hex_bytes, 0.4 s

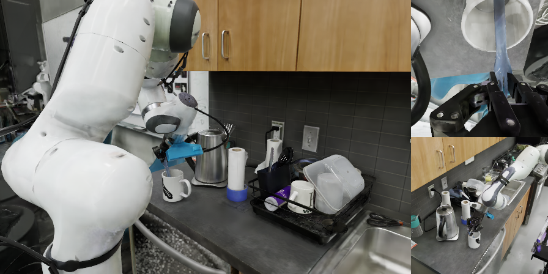R -170 364 1046, -34 78 53, -85 -1 -52, 21. Camera 520, 0 25 97, 100 1 0

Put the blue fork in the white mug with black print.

800800800800800800FEF
